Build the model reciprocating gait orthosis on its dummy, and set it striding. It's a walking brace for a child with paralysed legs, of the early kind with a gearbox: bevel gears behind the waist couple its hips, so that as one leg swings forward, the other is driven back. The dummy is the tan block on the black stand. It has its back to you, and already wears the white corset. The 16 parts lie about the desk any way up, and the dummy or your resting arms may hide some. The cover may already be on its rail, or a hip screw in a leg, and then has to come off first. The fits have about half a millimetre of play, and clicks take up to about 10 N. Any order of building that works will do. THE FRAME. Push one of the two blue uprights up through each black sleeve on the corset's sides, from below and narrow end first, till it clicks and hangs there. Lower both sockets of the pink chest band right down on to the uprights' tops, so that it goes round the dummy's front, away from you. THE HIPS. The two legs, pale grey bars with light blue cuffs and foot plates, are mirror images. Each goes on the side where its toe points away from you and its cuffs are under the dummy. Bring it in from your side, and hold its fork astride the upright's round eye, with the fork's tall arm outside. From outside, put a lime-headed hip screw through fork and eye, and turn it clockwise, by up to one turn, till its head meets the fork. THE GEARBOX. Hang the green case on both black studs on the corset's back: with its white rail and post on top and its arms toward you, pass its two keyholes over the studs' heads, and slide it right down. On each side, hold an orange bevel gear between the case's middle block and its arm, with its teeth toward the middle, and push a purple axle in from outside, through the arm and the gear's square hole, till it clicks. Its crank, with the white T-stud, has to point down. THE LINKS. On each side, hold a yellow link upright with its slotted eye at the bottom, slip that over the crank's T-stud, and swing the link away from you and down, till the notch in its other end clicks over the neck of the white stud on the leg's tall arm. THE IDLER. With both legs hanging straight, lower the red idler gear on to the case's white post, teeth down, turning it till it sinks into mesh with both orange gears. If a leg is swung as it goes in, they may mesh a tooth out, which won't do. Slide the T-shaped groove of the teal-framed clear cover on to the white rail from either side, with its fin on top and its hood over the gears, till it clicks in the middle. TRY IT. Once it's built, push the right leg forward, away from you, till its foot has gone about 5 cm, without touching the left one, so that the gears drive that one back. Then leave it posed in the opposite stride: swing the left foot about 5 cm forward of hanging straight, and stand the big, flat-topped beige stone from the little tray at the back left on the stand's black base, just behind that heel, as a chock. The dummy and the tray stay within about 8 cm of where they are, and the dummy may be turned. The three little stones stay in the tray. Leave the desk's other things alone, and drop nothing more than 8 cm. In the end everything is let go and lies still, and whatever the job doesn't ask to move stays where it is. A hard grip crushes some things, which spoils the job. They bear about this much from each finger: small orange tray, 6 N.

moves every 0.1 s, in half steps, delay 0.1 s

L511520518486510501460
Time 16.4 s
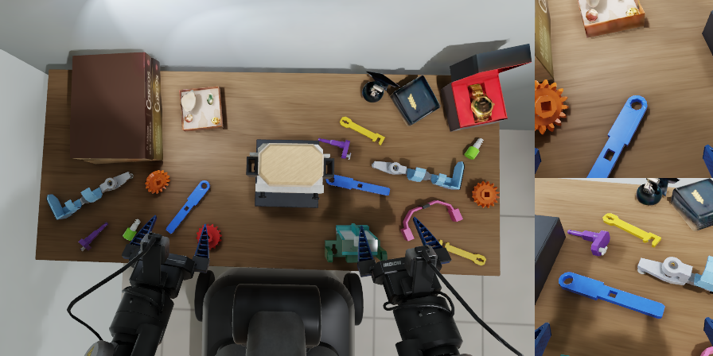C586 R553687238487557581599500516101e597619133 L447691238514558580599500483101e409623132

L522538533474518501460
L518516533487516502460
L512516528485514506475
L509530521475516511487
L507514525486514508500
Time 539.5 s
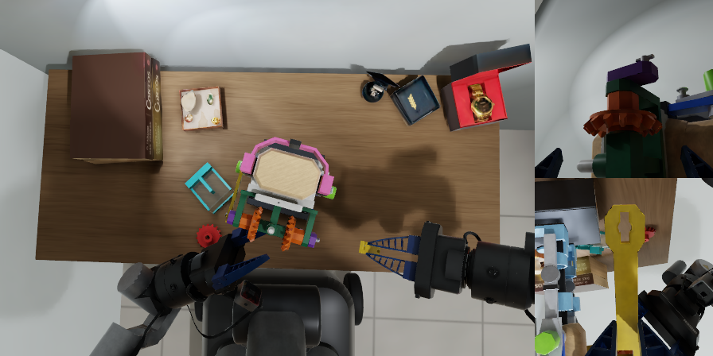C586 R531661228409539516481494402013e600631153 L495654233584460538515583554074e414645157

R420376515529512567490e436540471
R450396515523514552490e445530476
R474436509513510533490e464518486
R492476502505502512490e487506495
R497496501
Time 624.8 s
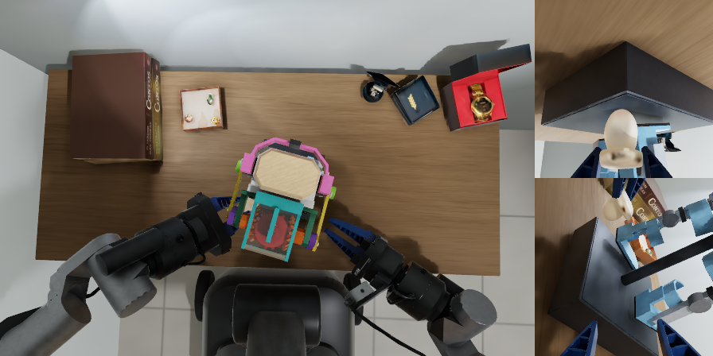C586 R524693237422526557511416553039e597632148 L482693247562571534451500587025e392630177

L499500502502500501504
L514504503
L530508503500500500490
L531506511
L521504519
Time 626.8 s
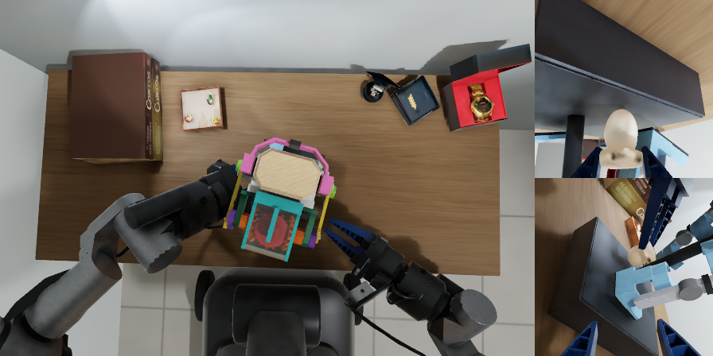C586 R524693237422526557511416553039e597632148 L491695263562571534451500587025e402638191

L503498511
L503500511500500500490
L503500511
L502500508
L502500504500500500504
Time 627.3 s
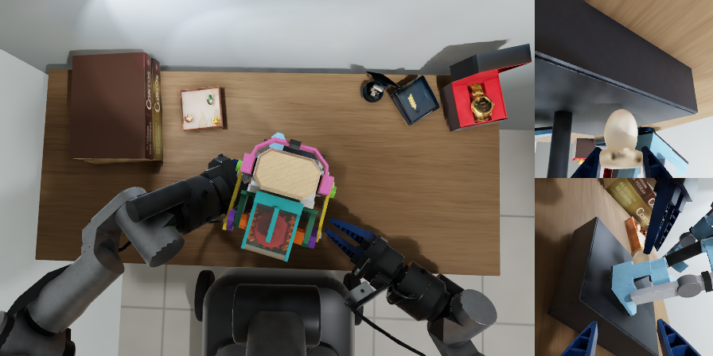C586 R524693237422526557511416553039e597632148 L492695266561571534451500587025e403639193

hold
L500500500502500501490
hold
hold
L500500500500500500504
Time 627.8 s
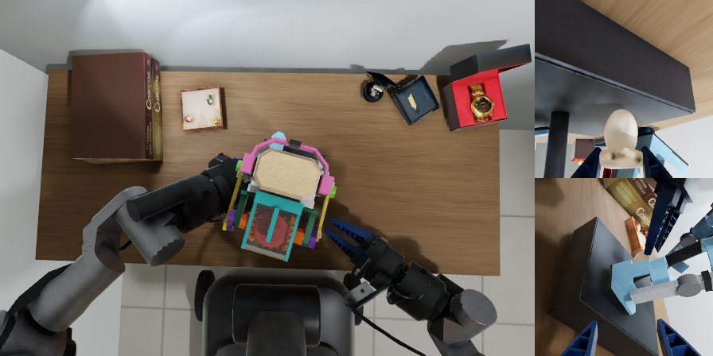C586 R524693237422526557511416553039e597632148 L492695266561571535451499587025e403639193

hold
L499500497500500500490
L499500493503500499490
L498500492
L498502492502500501504
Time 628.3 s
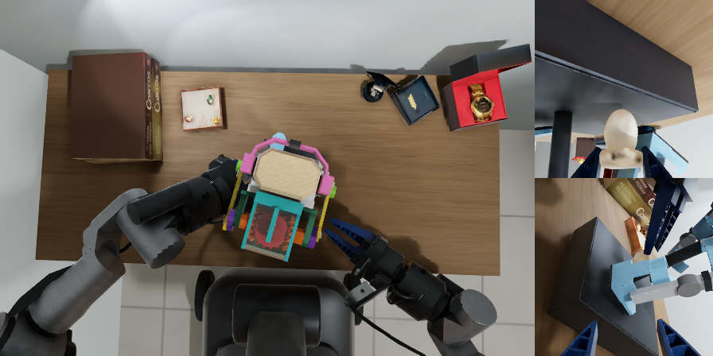C586 R524693237422526557511416553039e597632148 L492695265561571535451499587025e403639192

L497502494503500502500
L498502492504500500490
L498504495
L499504497500500500504
L497502501
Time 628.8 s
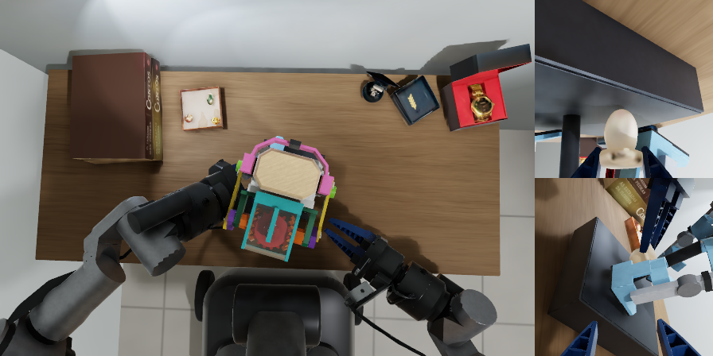C586 R524693237422526557511416553039e597632148 L492695264561570537451497587025e403639189

L497502501500500500490
hold
L498502499500500500504
L498500499
L497502501500500500490
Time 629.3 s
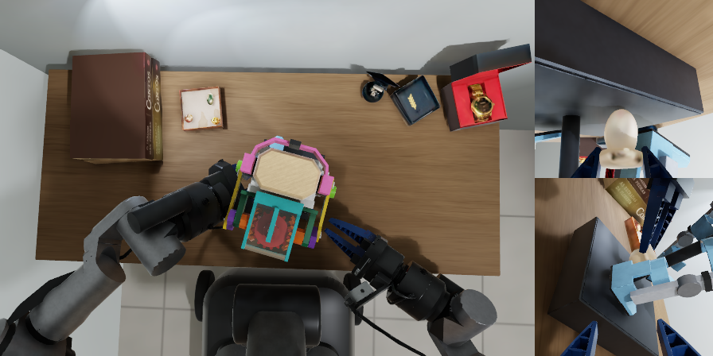C586 R524693237422526557511416553039e597632148 L492695264561570537451497587025e403639189

hold
L500504500500500500504
hold
L502502501500500500490
hold
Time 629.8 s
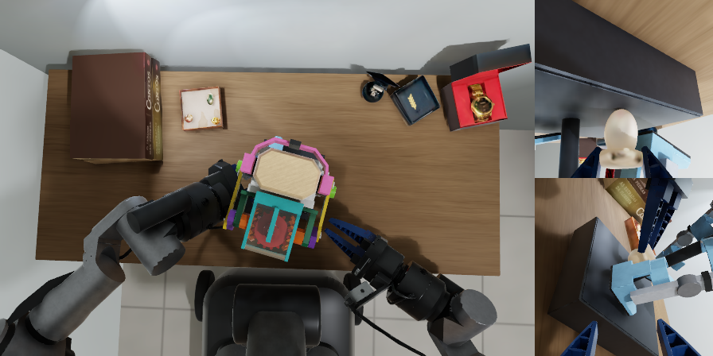C586 R524693237422526557511416553039e597632148 L492696264561570537451497587025e403639189

L500502500500500500504
hold
L500502500500500500514
L500502500499500502511
L500500500500500500506
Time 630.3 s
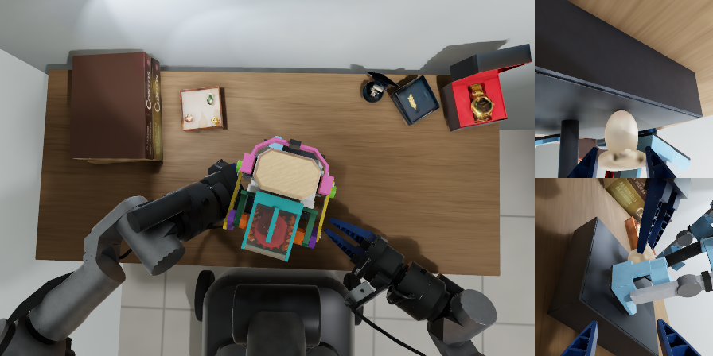C586 R524693237422526557511416553039e597632148 L491696264561570537451497587035e403639189

hold
hold
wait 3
L498498499
L497494498
L493492496
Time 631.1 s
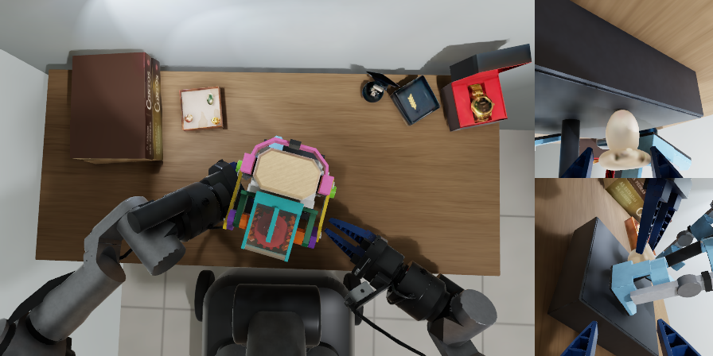C586 R524693237422526557511416553039e597632148 L491696264561570537451497587035e402639189

L493492496
L484484491
L477476487
L466464483
L460456477
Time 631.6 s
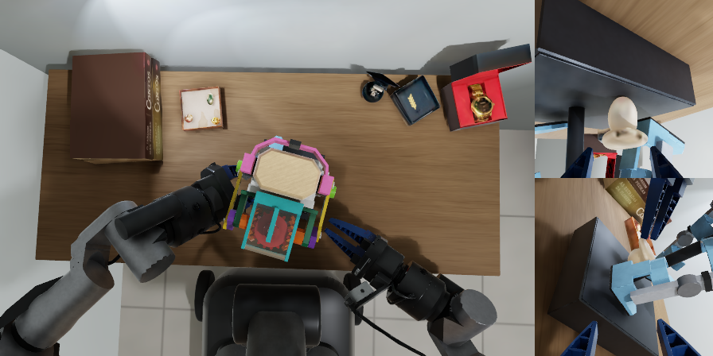C586 R524693237422526557511416553039e597632148 L487690261561570537451497587035e398636187

L474472485
L491494495
hold
hold
hold
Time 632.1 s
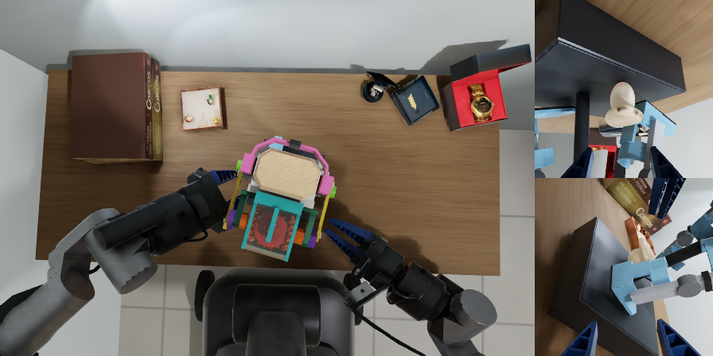C586 R524693237422526557511416553039e597632148 L484687259561570537451497587035e394632185

hold
hold
hold
hold
hold
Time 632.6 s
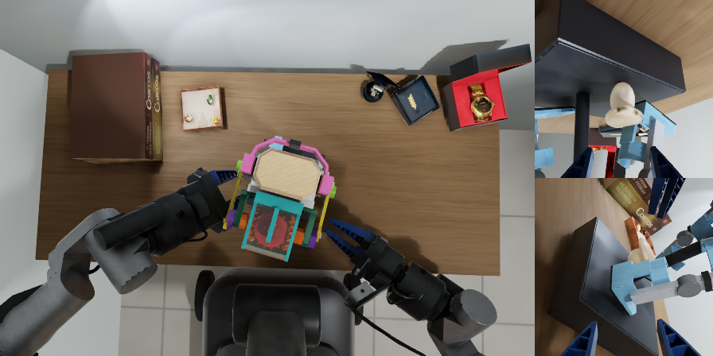C586 R524693237422526557511416553039e597632148 L483687259561570537451497587035e394632185

hold
hold
hold
hold
hold
